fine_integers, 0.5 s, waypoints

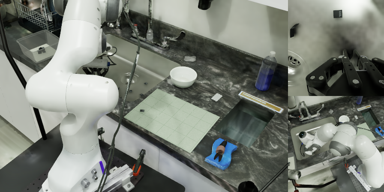R 497 404 -134, -2 2 -100, -52 85 3, 20. Camera -439 -544 830, 64 44 -63, 57 -82 1
49662,40394,-13438,8409,-30075,-375,2018

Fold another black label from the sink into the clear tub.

49593,40344,-13319,8412,-30037,-354,0
